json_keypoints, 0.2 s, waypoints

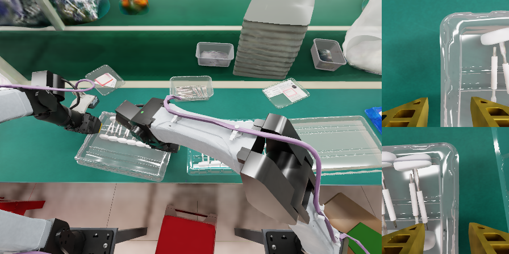R 292 75 38, 29 -6 -96, -23 -97 -1, 35. L 353 355 38, 28 -7 -96, -22 -98 1, 33. Camera 59 -6 560, 49 1 -87, 1 -100 0
{"right": {"points": [257.7, 82.3, 153.0, 298.7, 102.1, 38.6, 285.9, 48.8, 37.9]}, "left": {"points": [319.3, 363.2, 153.2, 347.3, 328.8, 38.6, 359.1, 380.9, 38.2]}}

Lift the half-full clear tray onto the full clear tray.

{"right": {"points": [259.5, 83.4, 144.4, 299.3, 101.9, 29.5, 286.6, 49.0, 29.4]}, "left": {"points": [320.0, 364.5, 147.3, 348.7, 331.7, 32.4, 360.1, 383.1, 32.7]}}
